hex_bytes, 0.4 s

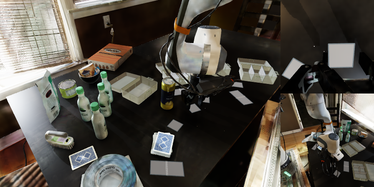R 224 524 598, 0 100 1, -94 0 -33, 58. Camera 546, -2 60 80, 100 3 0

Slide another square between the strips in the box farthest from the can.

7FD8038348057FA801562
